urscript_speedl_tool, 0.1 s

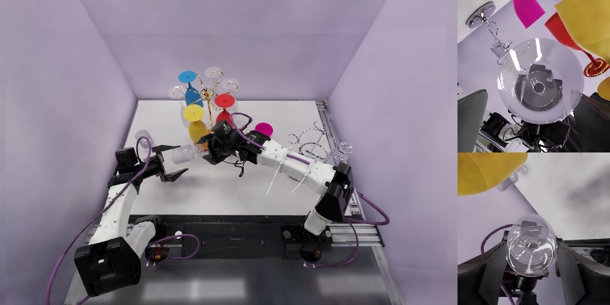R -99 613 382, -52 70 49, 33 69 -64, 56. L -191 647 359, 74 37 57, -27 -61 75, 91. Camera 858, 0 86 51, 100 0 0

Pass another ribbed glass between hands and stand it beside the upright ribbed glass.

speedl(in_tool([0.000, 0.000, 0.000, 0.00, 0.00, 0.00]), a=5) # right
rq_move(128) # right
speedl(in_tool([0.001, -0.006, 0.028, 0.01, 0.04, 0.00]), a=5) # left
rq_move(0) # left
